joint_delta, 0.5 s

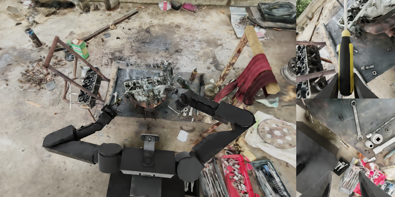R joints -122 46 117 -112 -114 -20 72, 399 -191 213, 7 9 -99, 63 -78 -2, 41. L joints 45 -75 -54 138 40 25 -60, 384 281 178, 84 -6 -53, -39 -75 -53, 21. Camera -180 -4 1205, 54 4 -84, 9 -100 1

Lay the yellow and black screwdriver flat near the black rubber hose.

R536543503480514365496501 L571569546326671452469479
